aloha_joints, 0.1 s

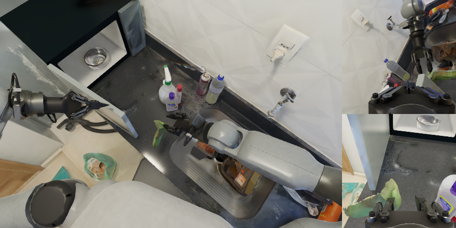R joints -129 -48 84 122 88 -17 -4, 374 98 158, 14 73 -67, 99 -15 5, 42. L joints 144 -35 -136 -129 -52 -8 65, 288 269 362, 51 -73 -45, -77 -14 -63, 0. Camera 123 -26 935, 34 14 -93, 37 -93 0
[2.517, -0.604, -2.366, -2.254, -0.913, -0.137, 1.133, 0.00, -2.250, -0.836, 1.473, 2.134, 1.544, -0.295, -0.071, 0.46]

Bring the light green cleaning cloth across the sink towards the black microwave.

[2.517, -0.604, -2.366, -2.254, -0.913, -0.137, 1.133, 0.00, -2.213, -0.797, 1.484, 2.159, 1.557, -0.307, -0.070, 0.47]
